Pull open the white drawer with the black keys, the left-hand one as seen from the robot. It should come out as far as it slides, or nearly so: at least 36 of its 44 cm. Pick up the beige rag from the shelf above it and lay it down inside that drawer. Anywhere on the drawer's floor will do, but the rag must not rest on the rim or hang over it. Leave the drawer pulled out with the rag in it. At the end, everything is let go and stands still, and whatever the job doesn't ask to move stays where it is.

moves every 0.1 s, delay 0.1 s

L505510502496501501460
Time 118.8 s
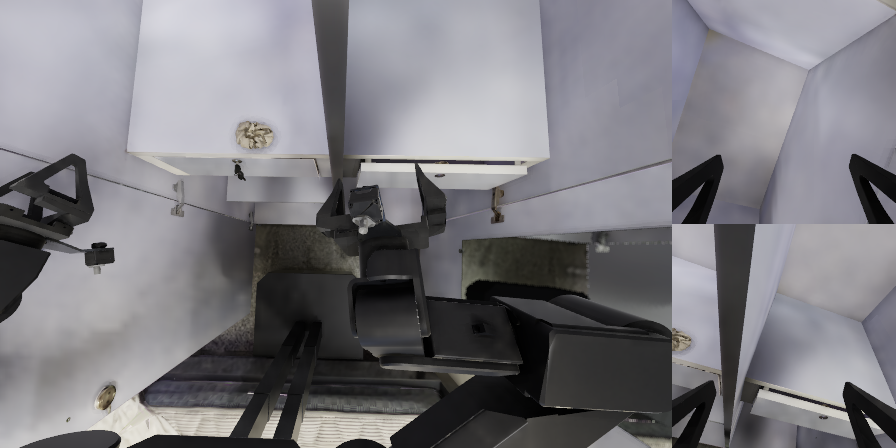C584 R512582277499536593595472512099e582573220 L402582279500536593407534487100e404498196

L510519505493502503460
L518536510488504505460e499510530
L525546514484506506469e499515539
L531553517482508504486
L530554519481507507500
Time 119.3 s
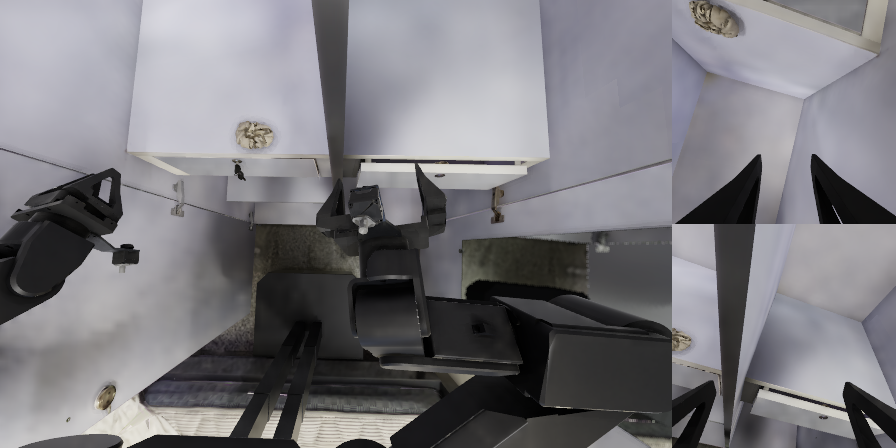C584 R512582277499536593595472512099e582573220 L408598281501555584404523486036e406502206

L532557520480508508500e520528550
L534556521482508508500e512532549
L534556522482508505500
L534556522481508506500
L532550522484508507500e504541543
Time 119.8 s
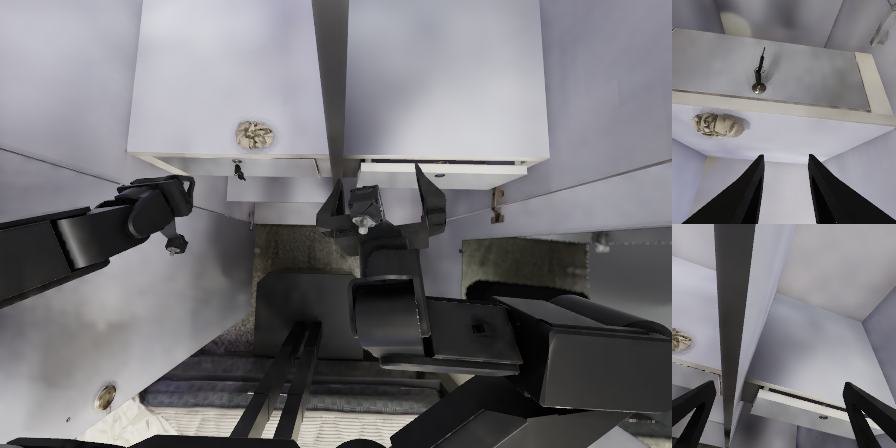C584 R512582277499536593595472512099e582573220 L422630287497585553400500494034e415518230

L532545521486506503500e494542540
L525533517490503501500
L517523516494502500500
L510510511e497514511
L508504507e496507506
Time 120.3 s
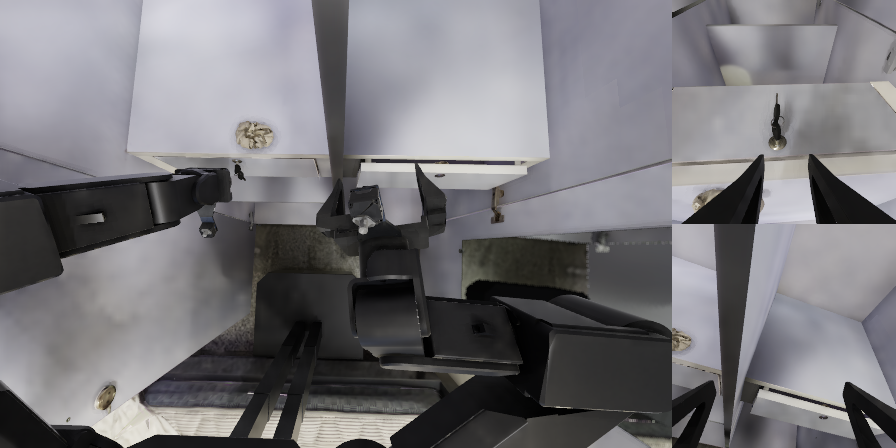C584 R512582277499536593595472512099e582573220 L430645292494593537400494500034e416531243

L506502502
L502501503
L502501503
L502501503
L502502502
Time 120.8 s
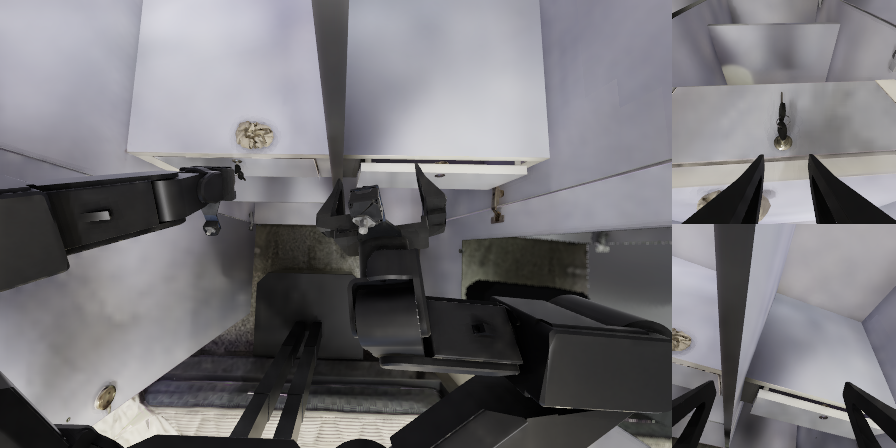C584 R512582277499536593595472512099e582573220 L431646292495593537400494501034e416533244

L501502500
hold
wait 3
L501507505
L500515511
L499525517e489528518
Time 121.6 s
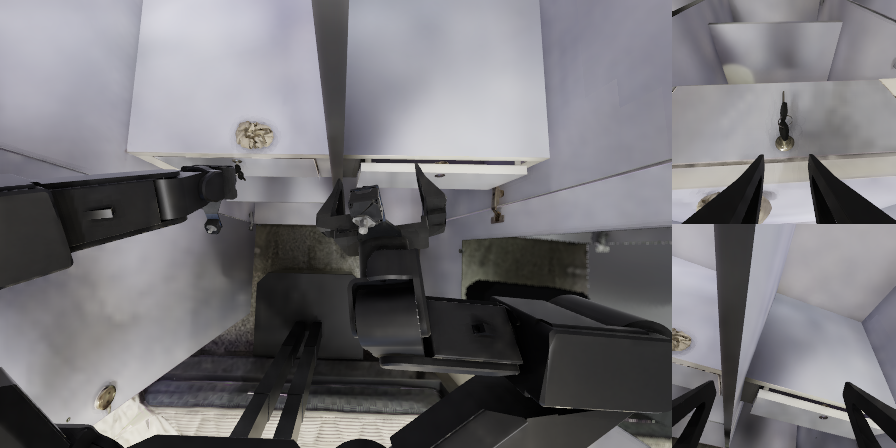C584 R512582277499536593595472512099e582573220 L432648295496593537400495501034e415536246

L498529520e486534521
L501526517
L499519515
L500513513e489520509
L499514511e485521509
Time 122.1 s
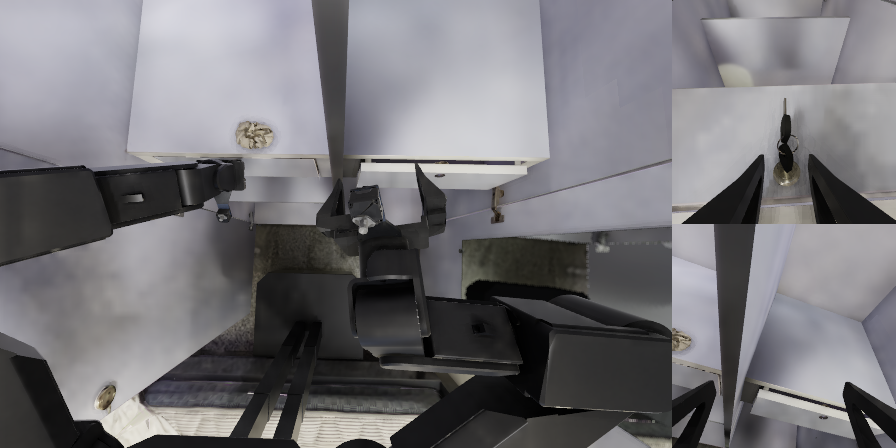C584 R512582277499536593595472512099e582573220 L431659302495593537400494502034e412547253

L501511503
L499502502
L501496502
L500497502
L500497502
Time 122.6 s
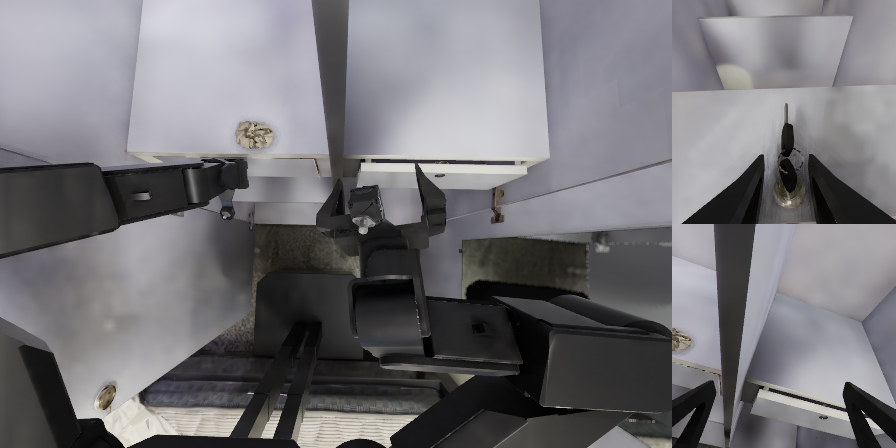C584 R512582277499536593595472512099e582573220 L431663303496593537400495501034e408552255

L500497502
L500497502
hold
L500499501501500501466
L500499500501500501466
L501499500500500500480
L499499499500500500489
L499499500500500500489
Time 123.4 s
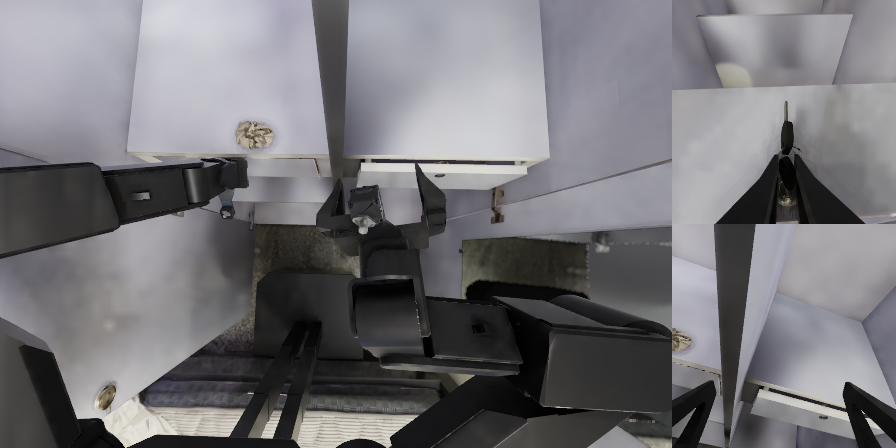C584 R512582277499536593595472512099e582573220 L431663303496593537400495501012e408552255

L499499499500500500489
L500499489
L500499479500500501490
L500499460498501502490
L500498445498501502492e478495497
L501499434496501501493e472497498
L502499431495500498493
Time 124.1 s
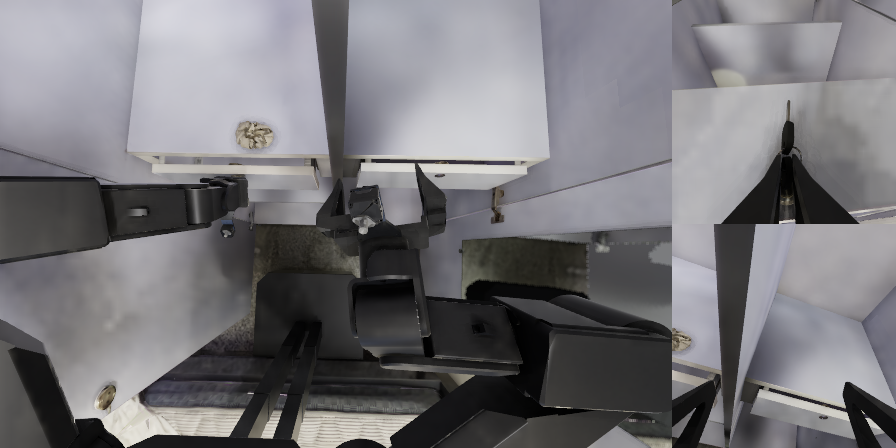C584 R512582277499536593595472512099e582573220 L431663286492592539400491499008e405551255

L501499432495502500493
L501499431495502500493
L501499430494502500493
L501499429494503500493e496509503
L502499430491503499493e496511504
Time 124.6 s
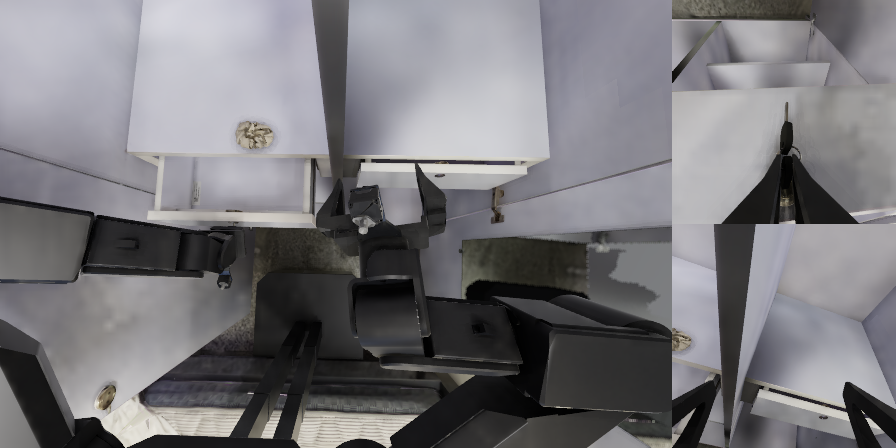C584 R512582277499536593595472512099e582573220 L430663257490593536401490498008e401552255

L502499429487502497493
L502499428486501496493
L501499426486502496494
L501499424485503496494
L501499421485503496493
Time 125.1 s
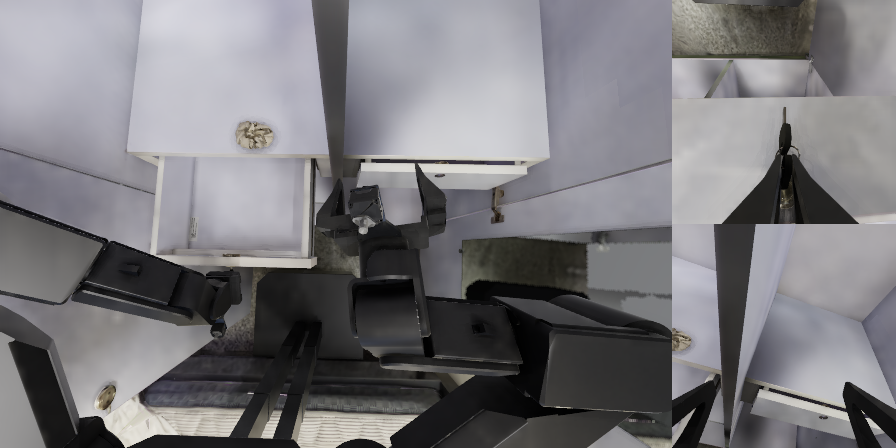C584 R512582277499536593595472512099e582573220 L430663229493597522400493498008e402559257

L501499423485503496494
L501500426485504495494
L501500442488503496494
L501500455489502497494
L501500475493501498494
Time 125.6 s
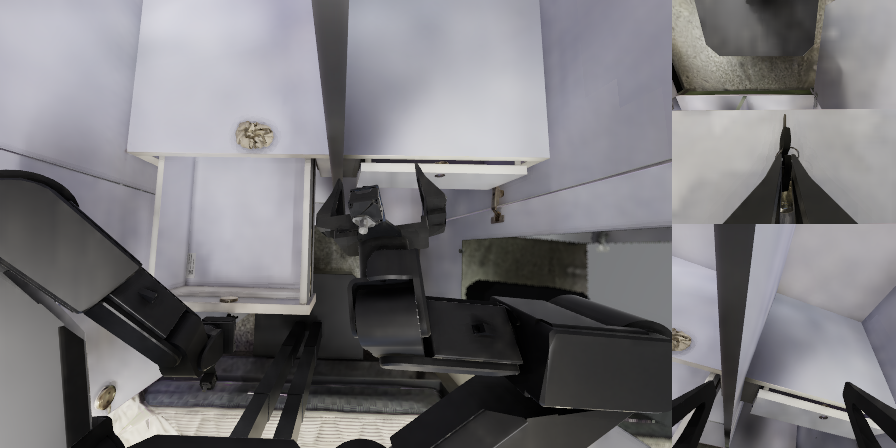C584 R512582277499536593595472512099e582573220 L430663203498600508400498502007e407570260

L501500487496500499494
L501500492
L501500492
L501500492
L501500491
L501500492
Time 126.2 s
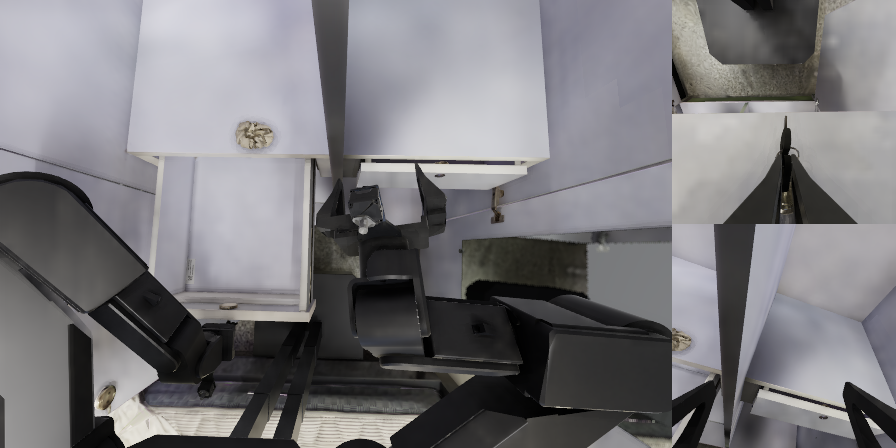C584 R512582277499536593595472512099e582573220 L430663202499600506400498502007e409573261

L501500494
L501500495
L501500496
L501500497
hold
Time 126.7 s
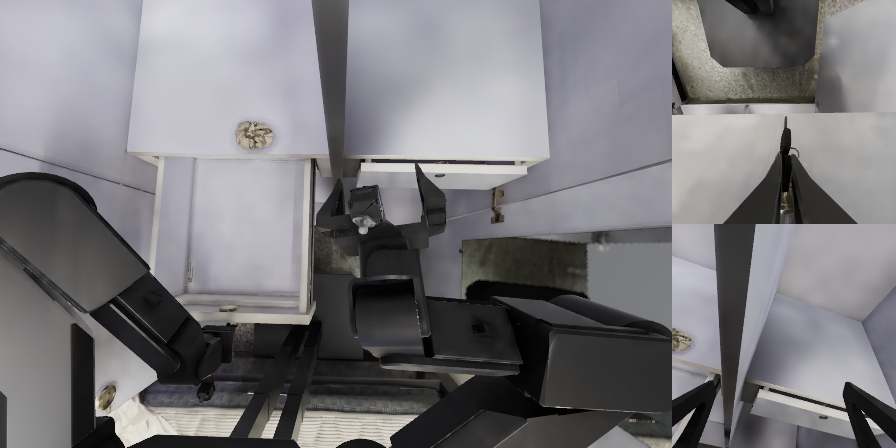C584 R512582277499536593595472512099e582573220 L430663200499600505400499502007e409574261

hold
hold
hold
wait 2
L500490499498500500540
L500479497497500499540
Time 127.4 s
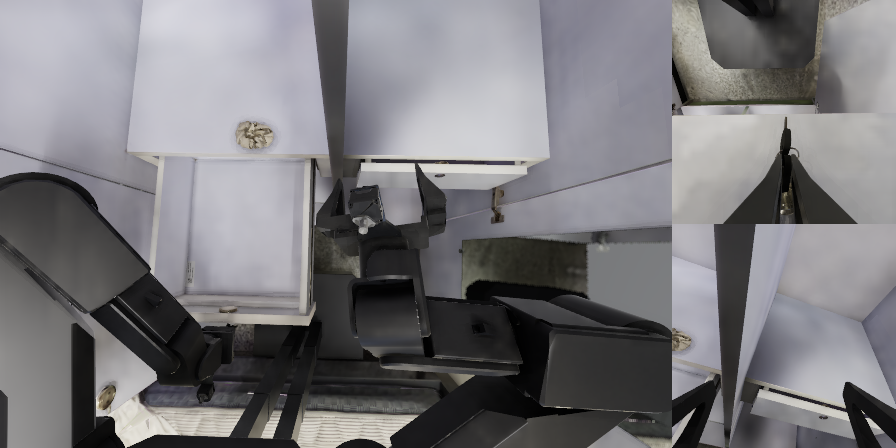C584 R512582277499536593595472512099e582573220 L430662197498600499400498501015e408569260

L500466507499501500540
L498458513499501502540
L505464540504507502540
L507473557505513503538e465449477
L519483579509512502521e463475485
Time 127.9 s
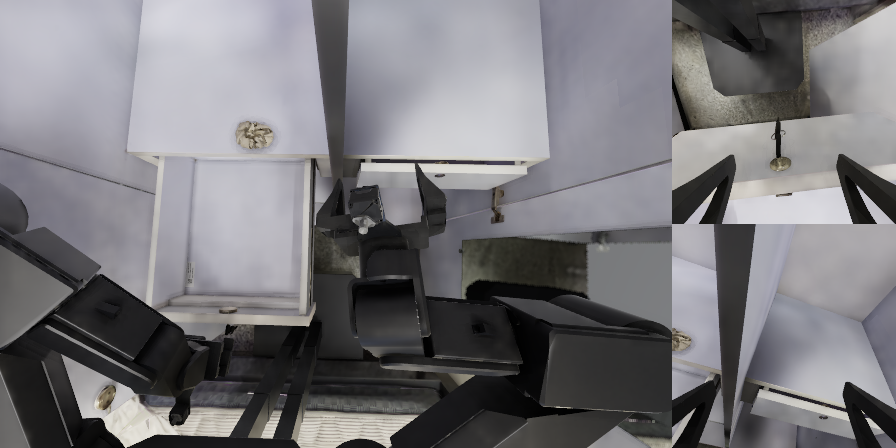C584 R512582277499536593595472512099e582573220 L429646203491599491402492517093e402552255

L523486583508512501508
L521486583508513503500
L520487577505511502500
L518489570502511502500e498483491
L510486568500511504500e520437475
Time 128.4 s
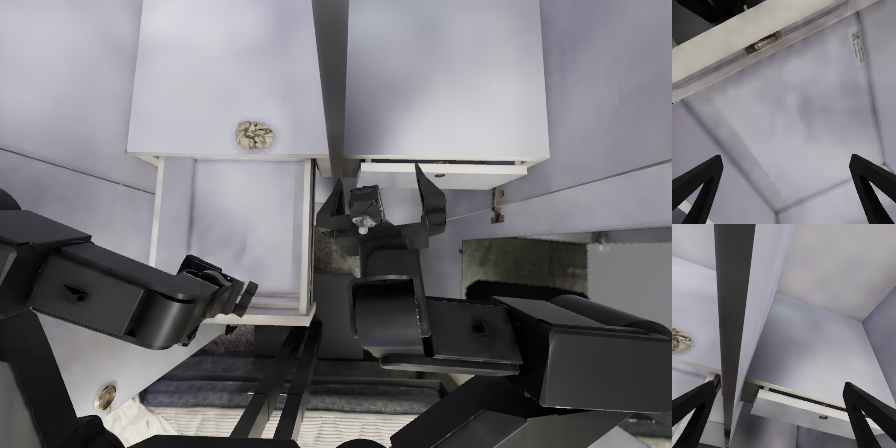C584 R512582277499536593595472512099e582573220 L443642234491599493412496548100e391552253

L489478590512510512500
L498485586509508507500
L498490578504511503500
L500485580504516498500
L498482583503516496500
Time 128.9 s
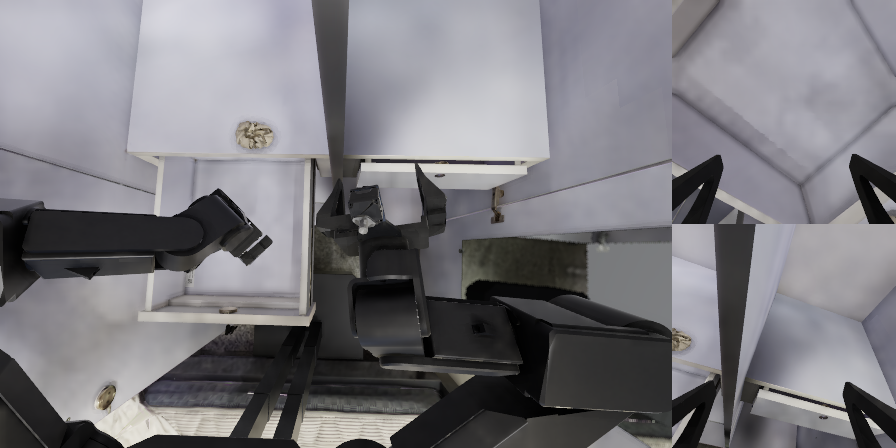C584 R512582277499536593595472512099e582573220 L445637264483599502433487573100e399539248

L495483586501515495500
L495486589501515494500
L495490589500515494500
L497488584501512494500
L502485581503512494500
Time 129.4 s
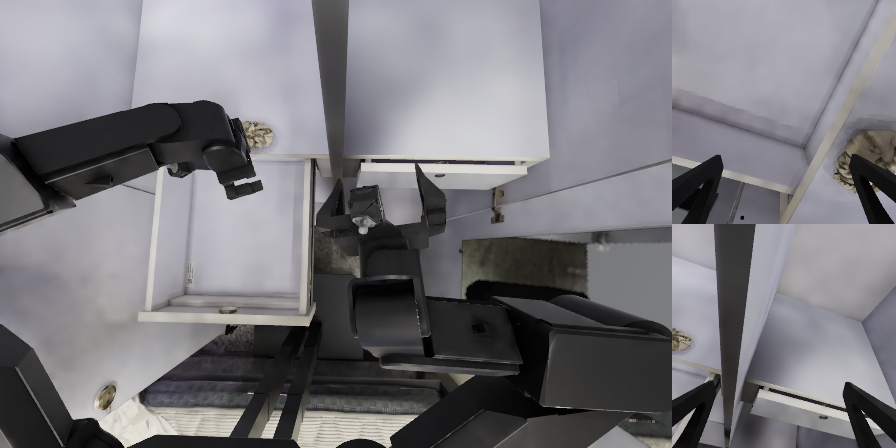C584 R512582277499536593595472512099e582573220 L448633299493600497472501596100e401549253

L500486567503508495500
L496488556503504496500
L494490539504497498500e524514504
L494491523505493498500e512500500
L490492511504496501500
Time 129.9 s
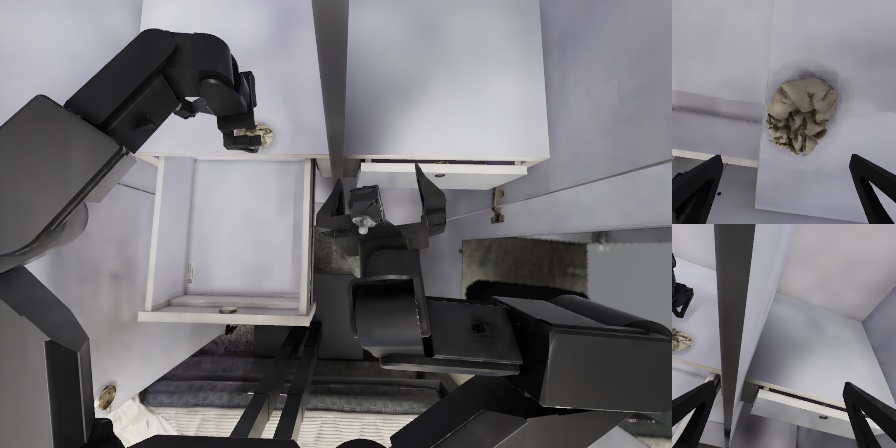C584 R512582277499536593595472512099e582573220 L451632316499600496484503599100e413561258

L491489509504497501500
L493487509504497501500
L492488509503497501500
L495492506
L496497504
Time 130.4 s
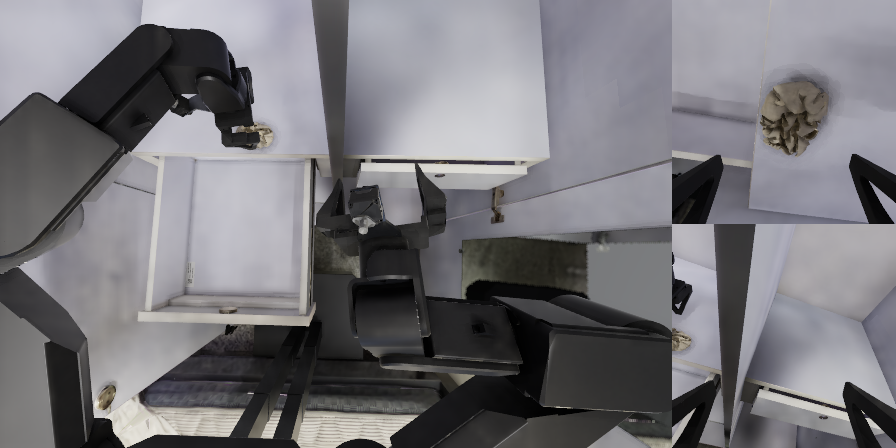C584 R512582277499536593595472512099e582573220 L450630317498600498483501599100e413560258

L498497503
L498498502
L498499502
hold
hold
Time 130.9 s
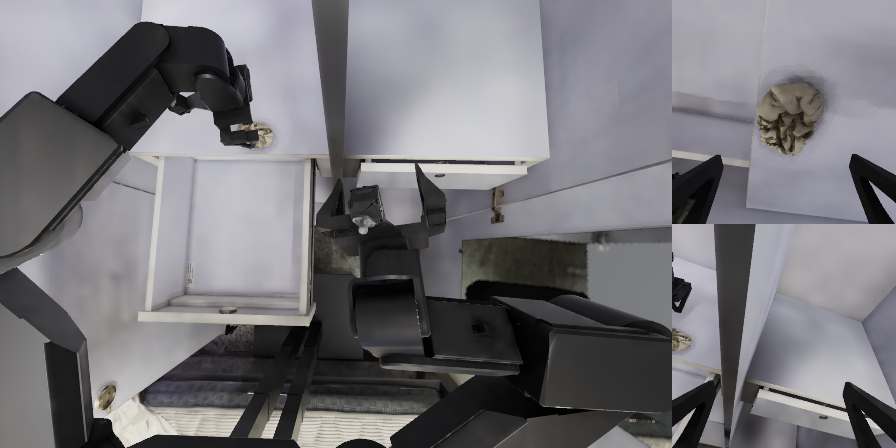C584 R512582277499536593595472512099e582573220 L449629318498600499482501598100e413560258

hold
hold
L497510500
L494521500
L492534499
L494544496
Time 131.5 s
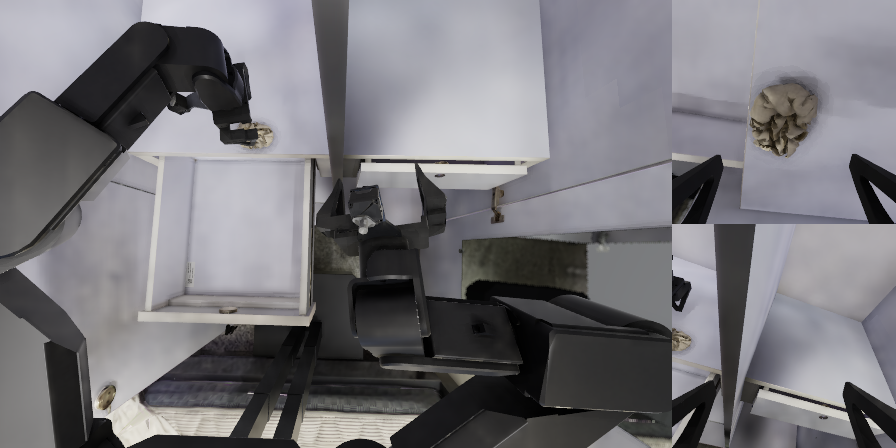C584 R512582277499536593595472512099e582573220 L448632320499600502482498598100e413561258

L498544494497501501500
L499534494
L501518496
L501510497
L501509497
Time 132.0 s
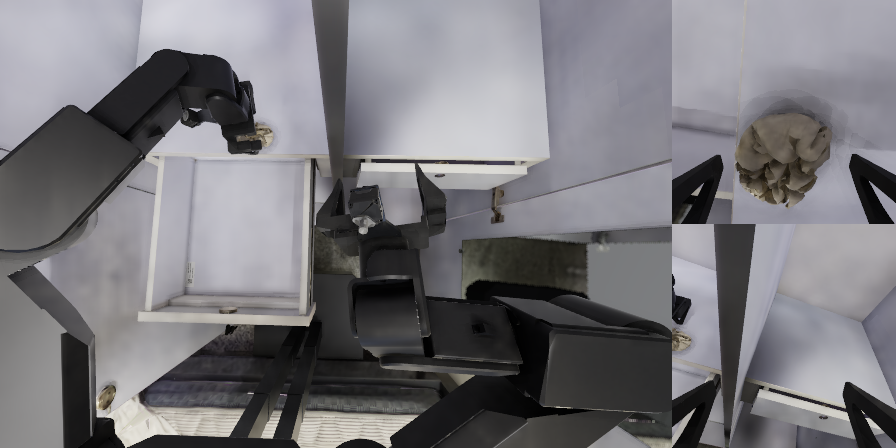C584 R512582277499536593595472512099e582573220 L447643319498600501482499598100e413567260

L501509496
L501509497
L501509496
L502508496
L502504498
L502501498
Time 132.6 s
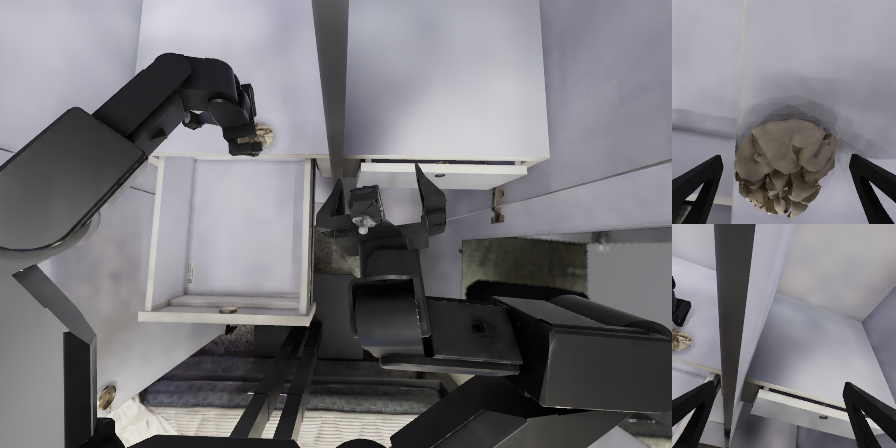C584 R512582277499536593595472512099e582573220 L446644319498600500482500598100e413568260

L502501499
hold
hold
L501501499500500500460
L501501499500500500460
L500500500500500500460
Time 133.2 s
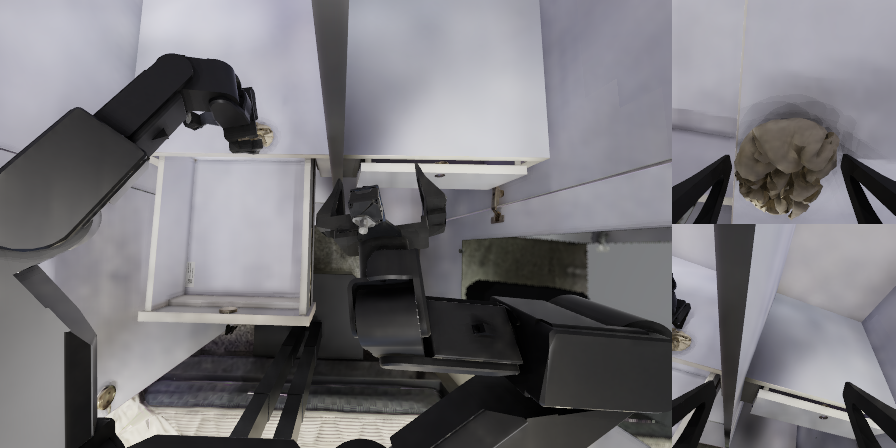C584 R512582277499536593595472512099e582573220 L447645319498600500482500598066e413568260

L500500500500500500460
L500500500500500500460
L500500500500500500460
L500500500500500500460
L500489498
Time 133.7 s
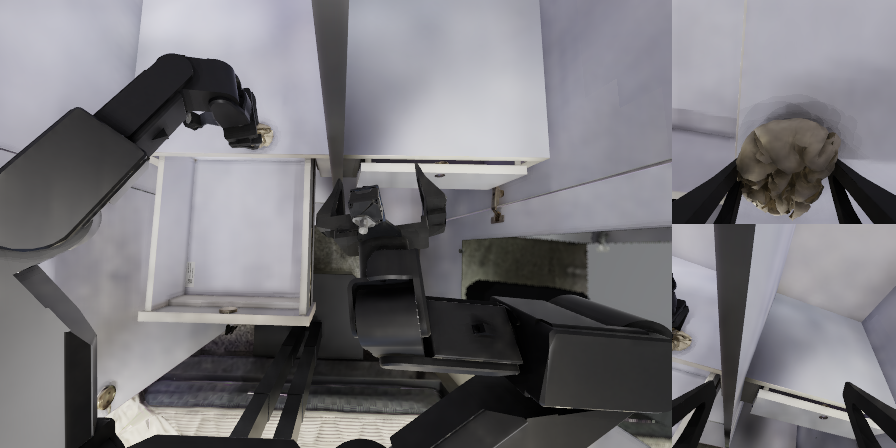C584 R512582277499536593595472512099e582573220 L447645319498600500482500598063e412566259

L500478495
L502472481
L500465472
L500475451499502500490
L505489434498503500490
